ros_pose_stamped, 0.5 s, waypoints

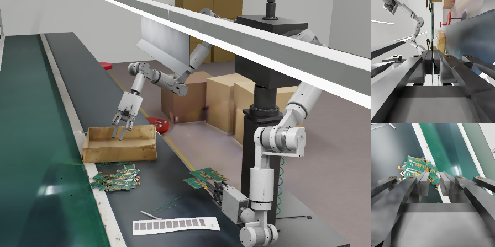R 597 -147 188, 50 41 -76, 86 -37 36, 20. L 351 341 142, 15 -99 2, 6 -1 -100, 2. Camera 934 1677 917, -32 -88 -34, -94 34 0
right_pose: {position: {x: 0.5972, y: -0.1472, z: 0.1883}, orientation: {x: -0.753, y: -0.561, z: -0.343, w: 0.019}}
right_gripper: {position: 0.0197}
left_pose: {position: {x: 0.3512, y: 0.3412, z: 0.1416}, orientation: {x: -0.032, y: 0.699, z: -0.711, w: 0.073}}
left_gripper: {position: 0.0022}

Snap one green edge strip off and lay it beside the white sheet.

right_pose: {position: {x: 0.5971, y: -0.1471, z: 0.1883}, orientation: {x: -0.756, y: -0.559, z: -0.340, w: 0.018}}
right_gripper: {position: 0.0205}
left_pose: {position: {x: 0.3297, y: 0.3728, z: 0.1473}, orientation: {x: -0.037, y: 0.708, z: -0.704, w: 0.034}}
left_gripper: {position: 0.0000}
